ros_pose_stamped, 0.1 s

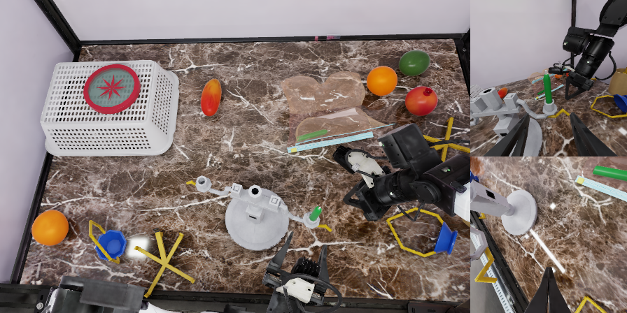R 232 -181 99, 7 52 -85, 68 -65 -34, 0. L 120 -80 181, 94 -33 -1, -33 -94 -8, 59. Camera -6 -5 850, 41 8 -91, 4 -100 -7
right_pose: {position: {x: 0.2315, y: -0.1812, z: 0.0990}, orientation: {x: -0.899, y: -0.342, z: -0.129, w: 0.241}}
right_gripper: {position: 0.0000}
left_pose: {position: {x: 0.1195, y: -0.0799, z: 0.1805}, orientation: {x: 0.696, y: -0.150, z: 0.696, w: 0.090}}
left_gripper: {position: 0.0590}

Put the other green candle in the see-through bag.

right_pose: {position: {x: 0.2050, y: -0.1770, z: 0.1226}, orientation: {x: -0.789, y: -0.522, z: -0.096, w: 0.309}}
left_pose: {position: {x: 0.1224, y: -0.0769, z: 0.1787}, orientation: {x: 0.698, y: -0.143, z: 0.697, w: 0.080}}
left_gripper: {position: 0.0603}
